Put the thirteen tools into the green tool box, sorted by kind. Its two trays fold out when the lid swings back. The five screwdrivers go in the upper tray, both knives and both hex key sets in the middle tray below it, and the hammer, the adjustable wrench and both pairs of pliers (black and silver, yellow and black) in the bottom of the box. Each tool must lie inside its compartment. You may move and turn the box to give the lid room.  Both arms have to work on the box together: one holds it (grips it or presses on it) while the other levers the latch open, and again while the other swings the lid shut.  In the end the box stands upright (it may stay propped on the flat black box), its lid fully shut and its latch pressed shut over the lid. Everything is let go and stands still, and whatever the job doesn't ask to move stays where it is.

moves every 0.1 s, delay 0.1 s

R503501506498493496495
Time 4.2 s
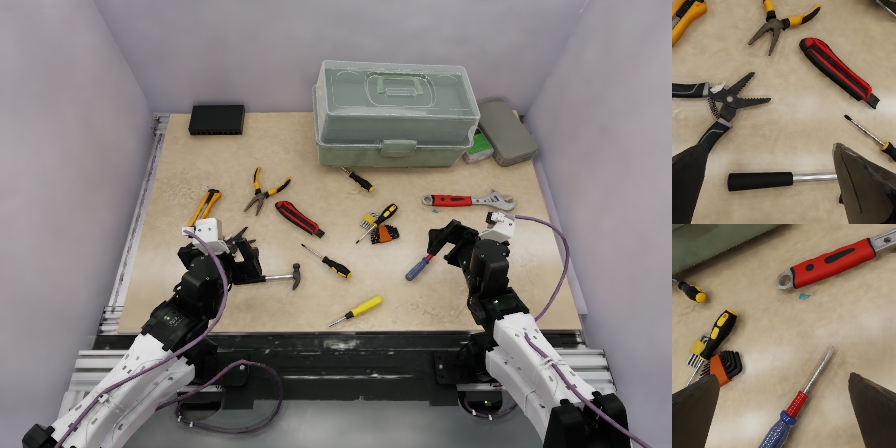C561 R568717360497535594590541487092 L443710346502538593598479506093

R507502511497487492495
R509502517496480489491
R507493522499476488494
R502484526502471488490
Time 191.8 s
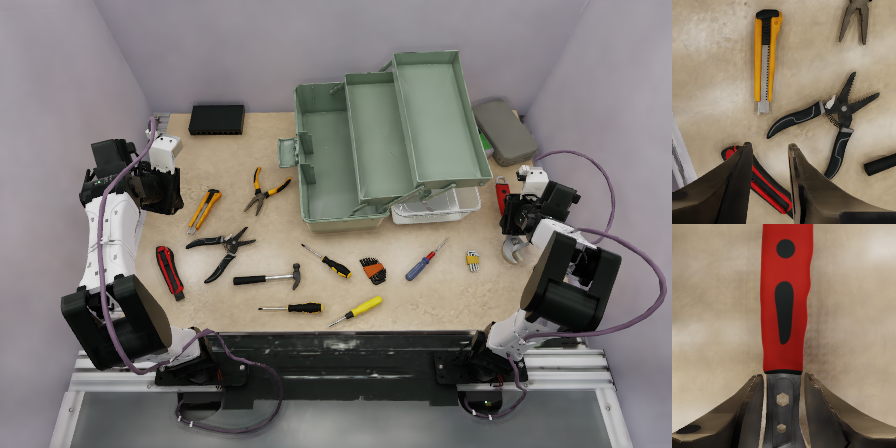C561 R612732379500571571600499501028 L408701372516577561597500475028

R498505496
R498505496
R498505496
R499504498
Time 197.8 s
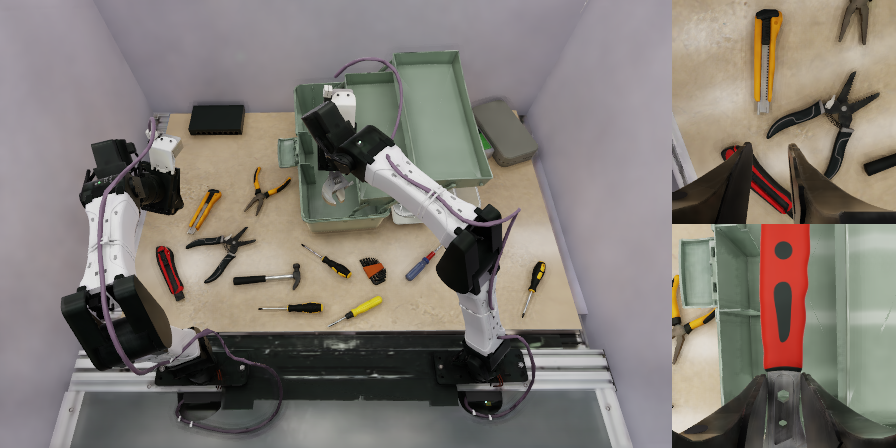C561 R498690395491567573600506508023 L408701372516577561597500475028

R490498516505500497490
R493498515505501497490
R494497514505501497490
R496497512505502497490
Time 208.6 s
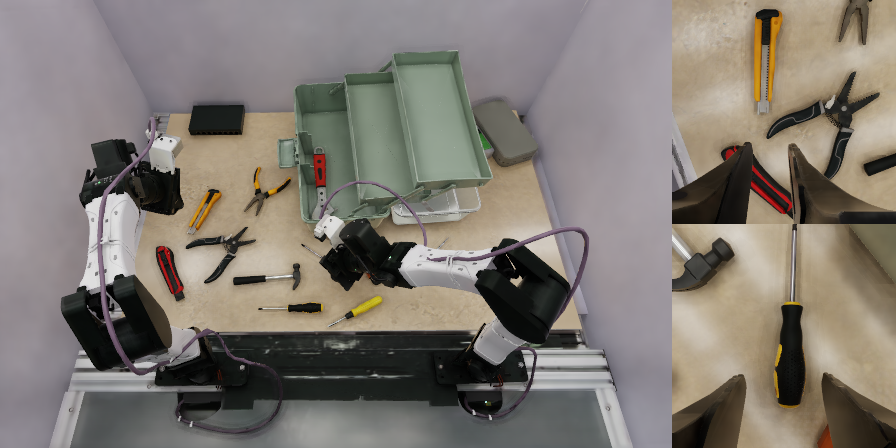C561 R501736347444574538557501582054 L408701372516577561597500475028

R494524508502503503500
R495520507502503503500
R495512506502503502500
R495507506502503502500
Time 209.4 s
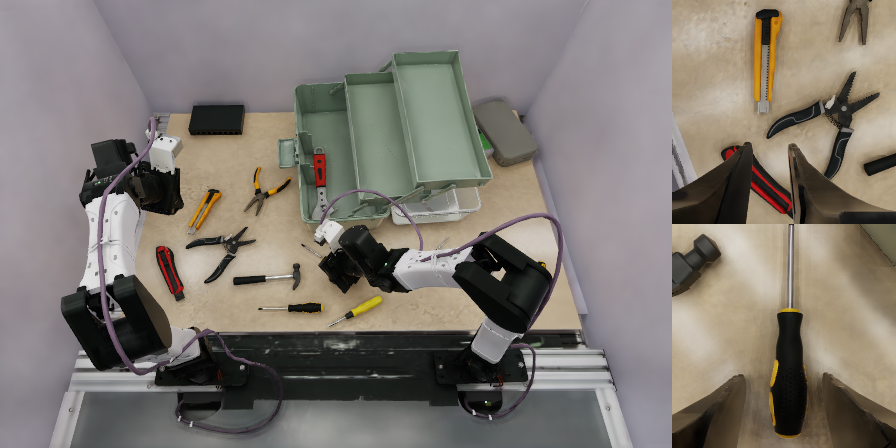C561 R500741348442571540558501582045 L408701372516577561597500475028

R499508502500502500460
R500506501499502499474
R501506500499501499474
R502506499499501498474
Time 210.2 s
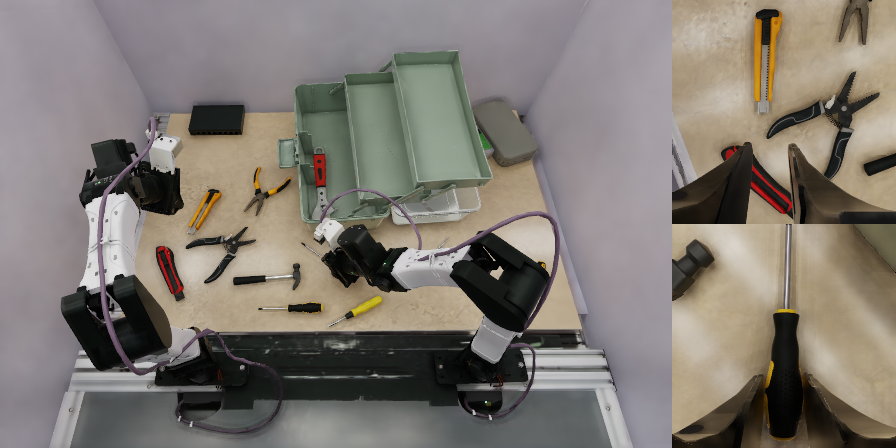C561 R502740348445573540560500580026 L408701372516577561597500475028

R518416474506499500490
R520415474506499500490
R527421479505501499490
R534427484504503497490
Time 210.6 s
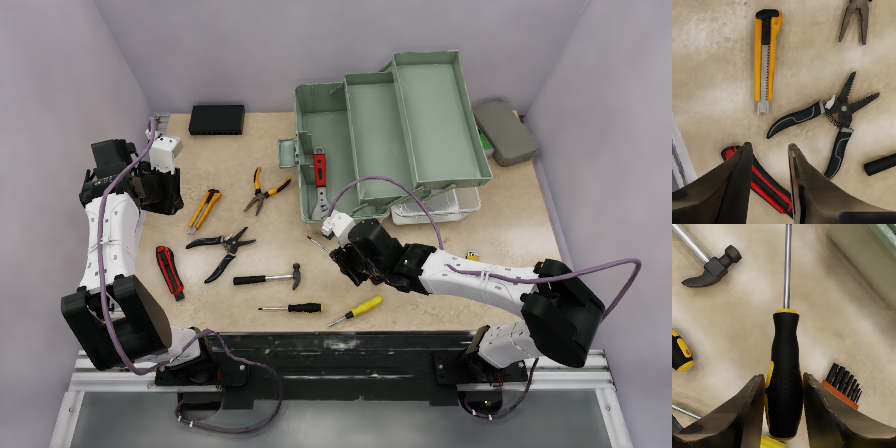C561 R507716341444570545559496580026 L408701372516577561597500475028

R540430492504505497490
R543430499504507497490
R547432511504509499490
R550435519504511499490
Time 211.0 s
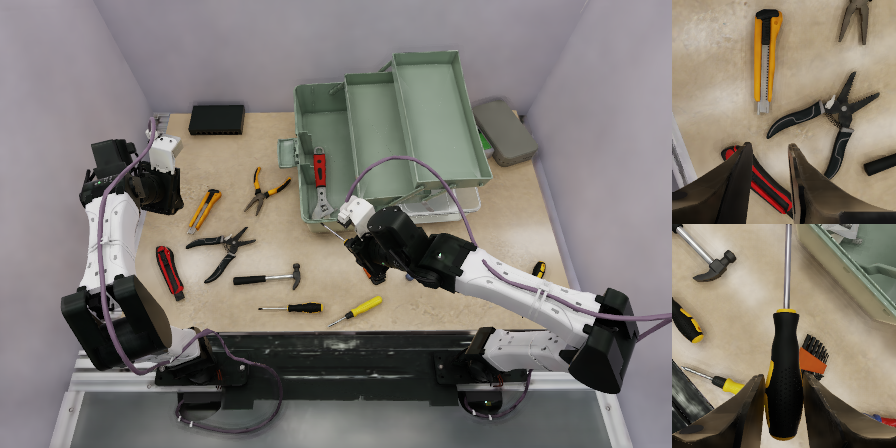C561 R517696342448569551565494576026 L408701372516577561597500475028

R551441527504511499490
R549446529503510500490
R542455528503509501490
R535465525502507502490
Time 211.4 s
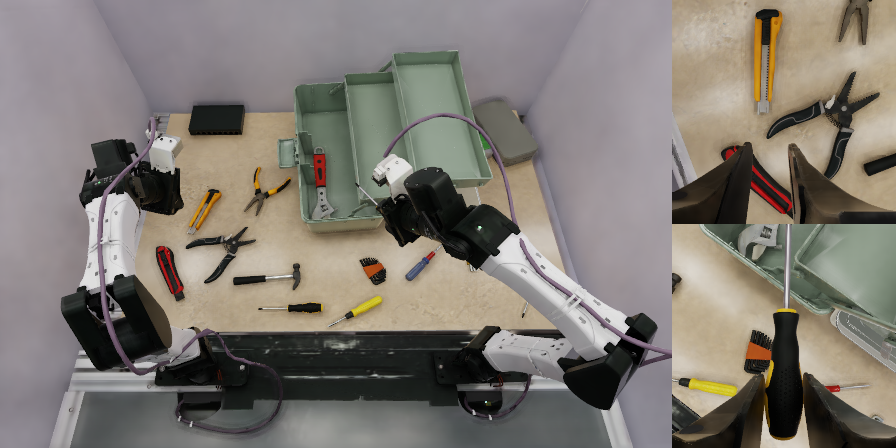C561 R533680354459566563579491561026 L408701372516577561597500475028

R528473523501505502490
R517479514
R516477517503502503490
R517476520504503503490
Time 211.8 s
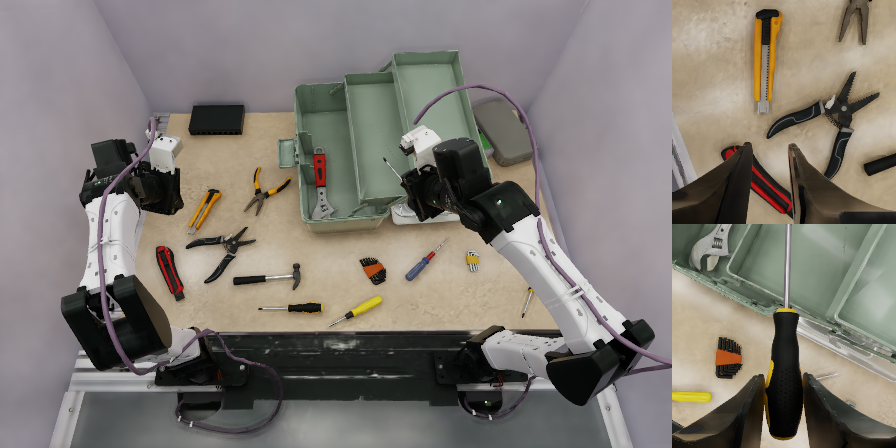C561 R541677362465568565584492554026 L408701372516577561597500475028

R523474527504507504490
R517476522504505503490
R517479521504505504490
R518480522504505504490
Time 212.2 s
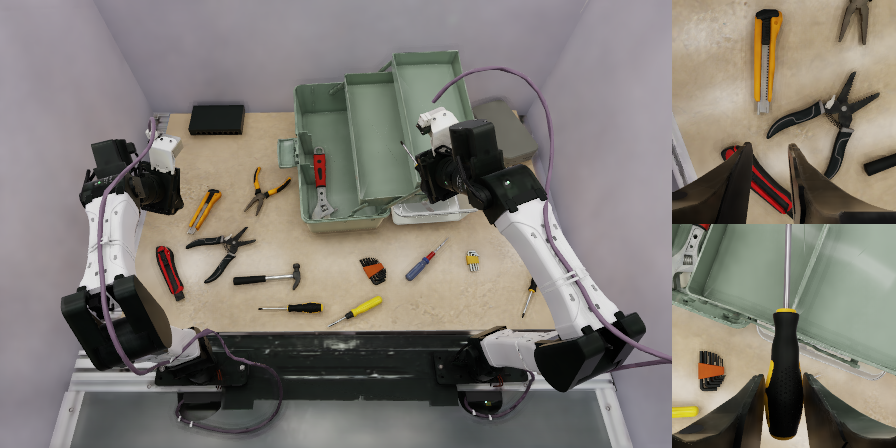C561 R548675370471568568589493544026 L408701372516577561597500475028

R525480529504509505490
R518480523505506504490
R517482524505507504490
R517482525505508505490
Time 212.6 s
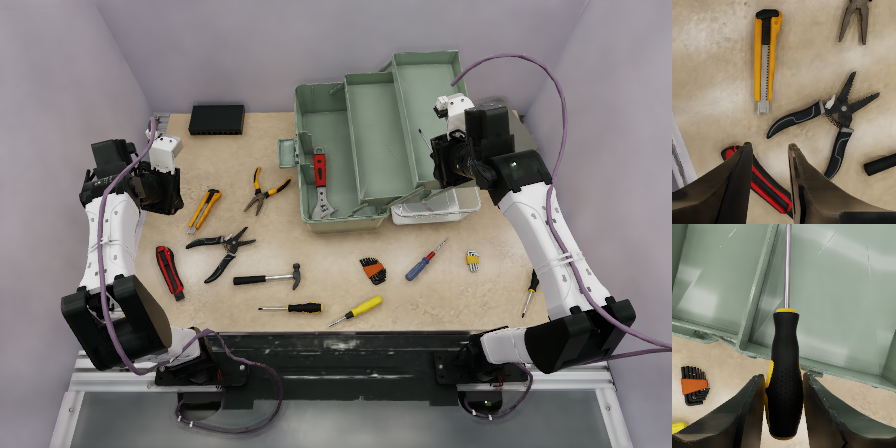C561 R556676378478569569594495535026 L408701372516577561597500475028

R521480531506510506490
R518481527507509506490
R514482523507508505490
R510480519508506505490
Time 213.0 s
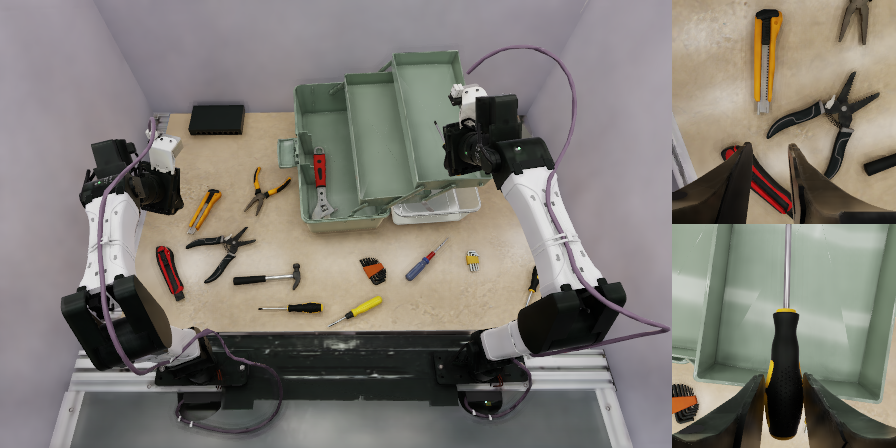C561 R564677385485570570597497523026 L408701372516577561597500475028

R511479519508506504490
R511479519508506504490
R509479516508505503490
R506478514508504503490
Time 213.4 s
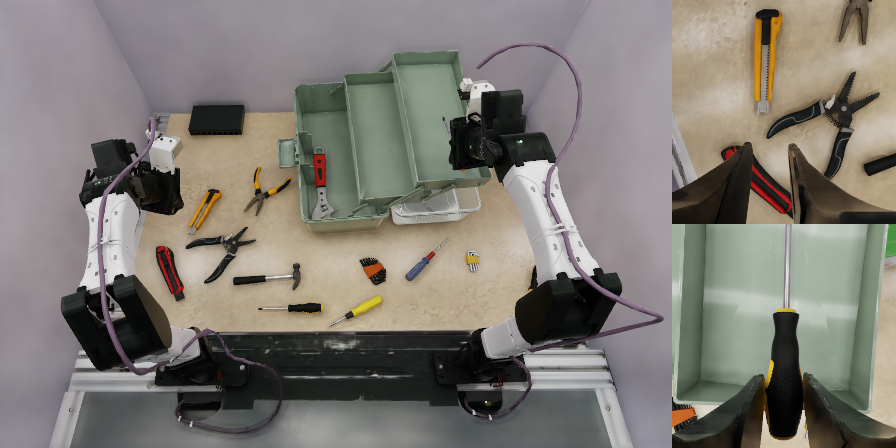C561 R567678389488570570599500517026 L408701372516577561597500475028

R506478513508503503490
R506478513508503502490
R507478513508503502490
R505479512508503502490
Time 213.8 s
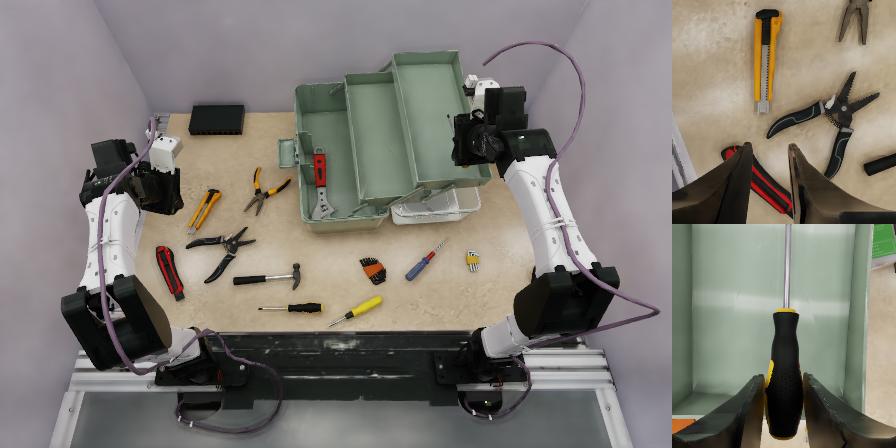C561 R569679391490570571599501514026 L408701372516577561597500475028

R504478510508502502490
R502477509508502501490
R501476507509501501490
R500476507509500501490
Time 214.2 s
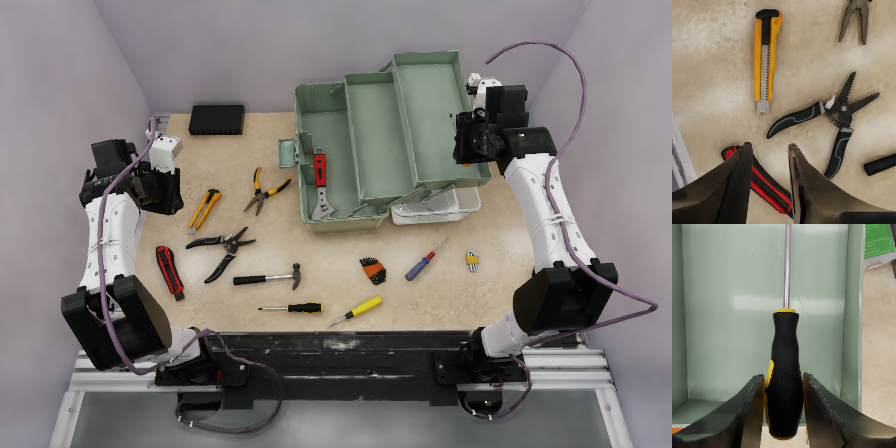C561 R570679392491570571599501511026 L408701372516577561597500475028

R500477506508500501490
R500478505508500501490
R500479504507500501490
R500483503506500501490
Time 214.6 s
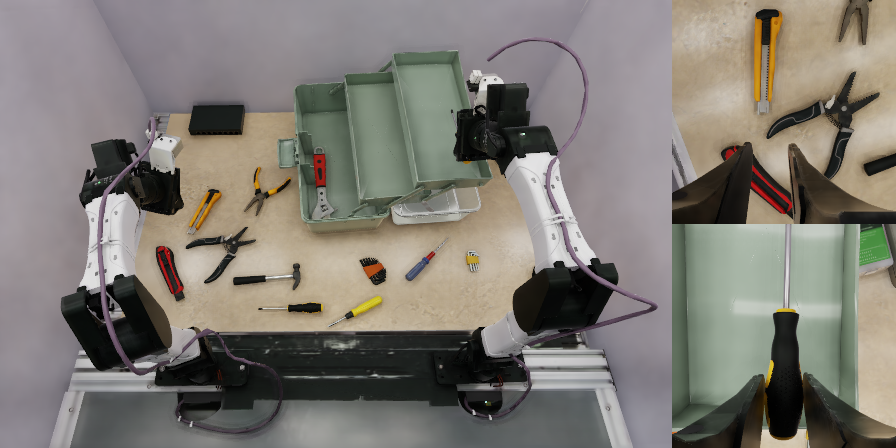C561 R570677394491567573599501511026 L408701372516577561597500475028

R500488500504500500490
R500492499
R500494497
R499495497
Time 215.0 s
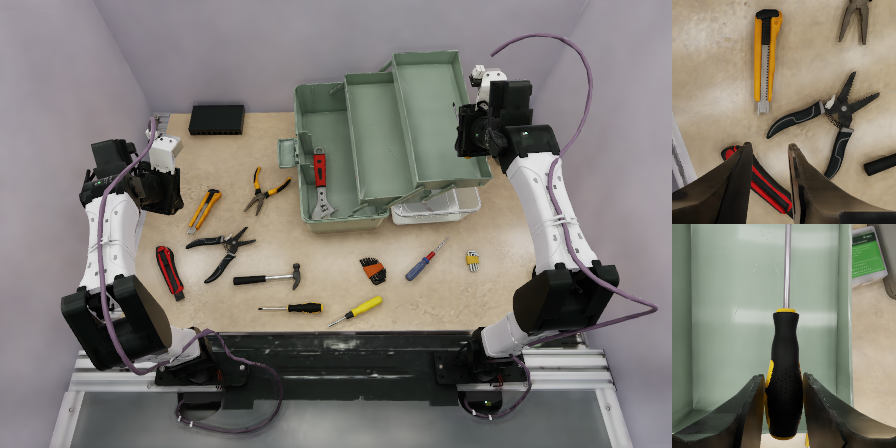C561 R570674394491565575599501511026 L408701372516577561597500475028

R499497498
hold
hold
R499502500
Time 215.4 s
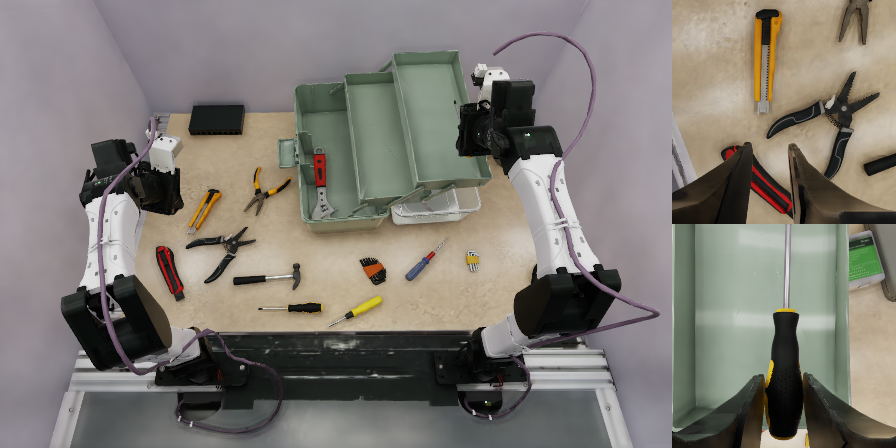C561 R570673394491564576599501511026 L408701372516577561597500475028

R499502500
R499502500
R500503500
R500503500
R500503500
R500503500
R500503500
R501515500
R503528500
R502543502
R502550502
R501537505
R501522507505500501490
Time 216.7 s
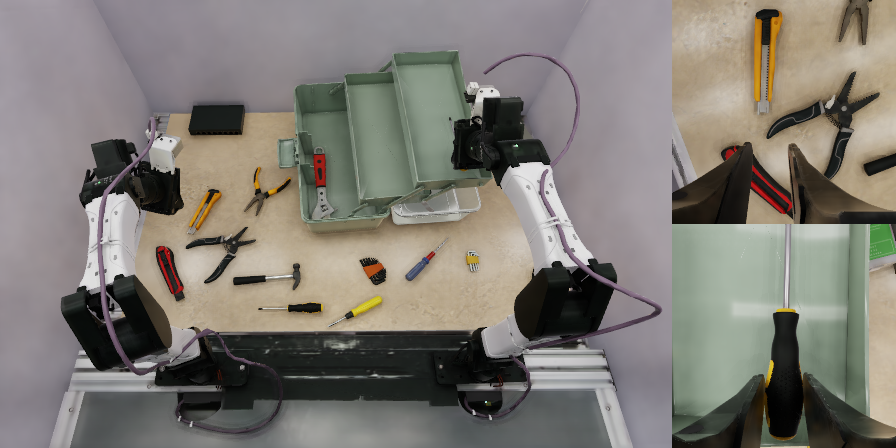C561 R570689393491569572599502511026 L408701372516577561597500475028

R501511508506500501490
R500505506506500501515
R501502503504500500515
R501500501503500500514
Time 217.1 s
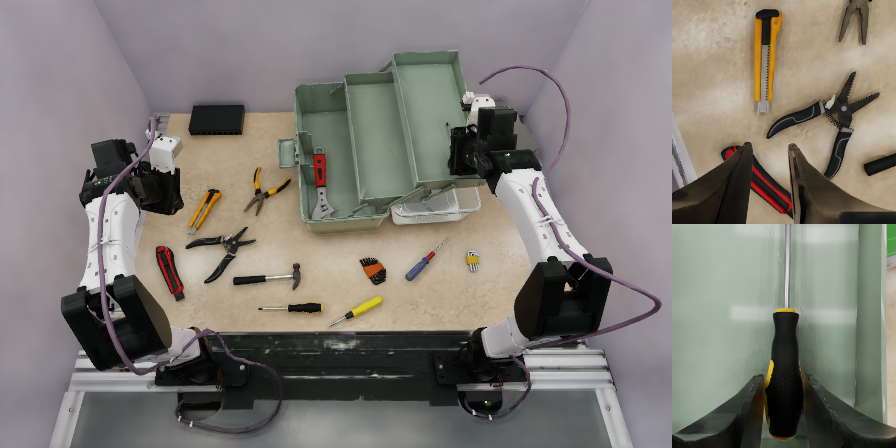C561 R570691395491566575599502511038 L408701372516577561597500475028

R501499499
R501482495
R502464492
R502447488
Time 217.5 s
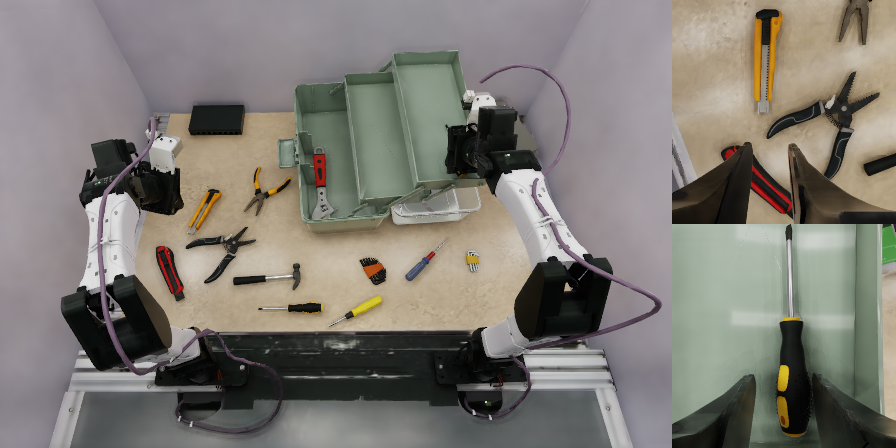C561 R570688396491564576599501511040 L408701372516577561597500475028

R502439483499501500500
R500457468494506501500
R498477455490511502500
R496492447487515503500
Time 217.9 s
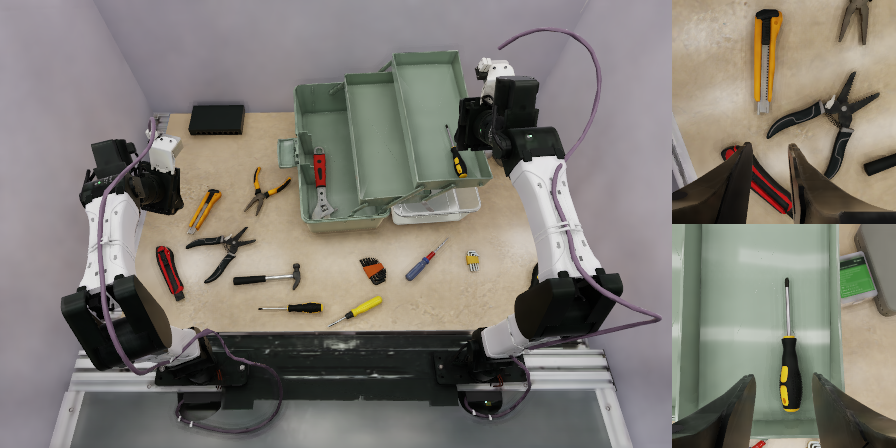C561 R571667394493559580600502507040 L408701372516577561597500475028

R493502442486518504505
R493504443488521504505
R496508450490521503500
R497519454491522502500
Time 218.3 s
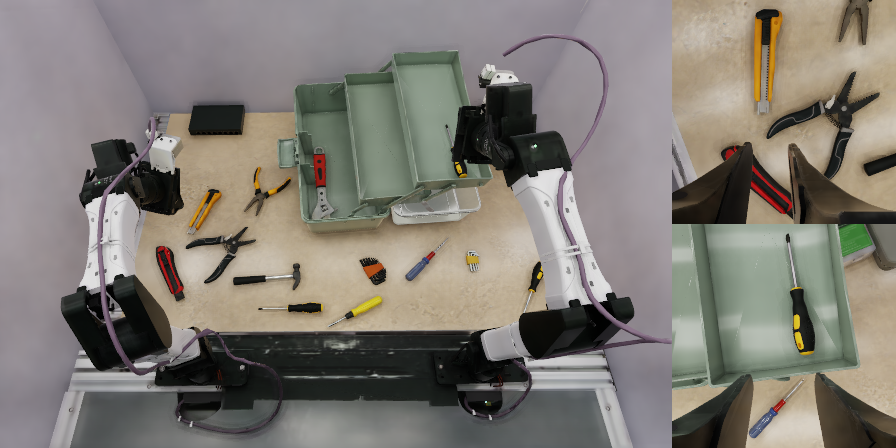C561 R566664379501565576600506494044 L408701372516577561597500475028

R498531458490523502500
R498539460490523501500
R497546464490522500500
R498548468492522499500
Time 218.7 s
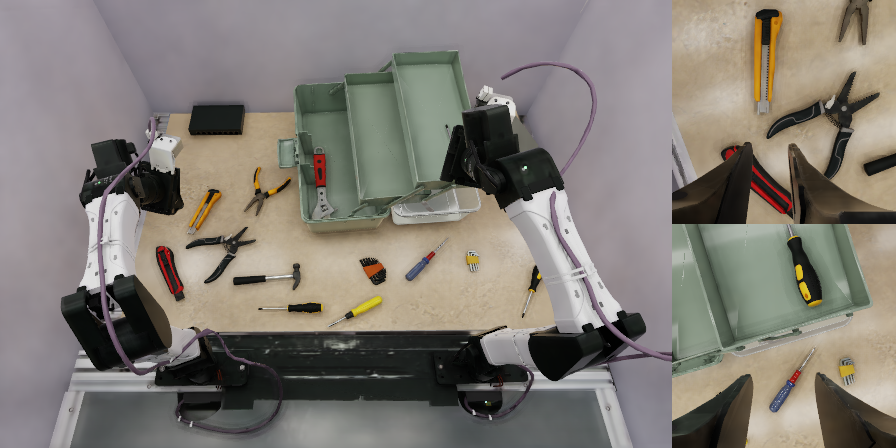C561 R562670368511569571597508478044 L408701372516577561597500475028

R499550470493523499500
R503538478495518498500
R504538481496518498500
R504540482497518497500
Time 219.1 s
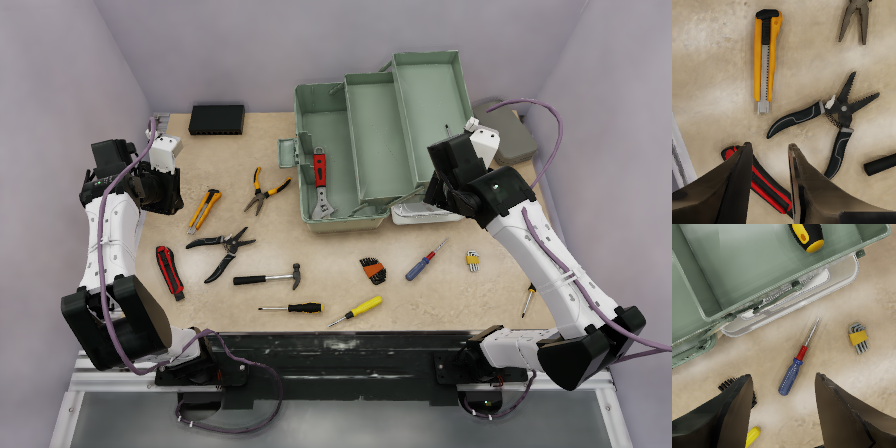C561 R558680362519572566593508464044 L408701372516577561597500475028

R502549479496518496500
R502539483496514496500
R503539486497515496500
R504541487498516496500
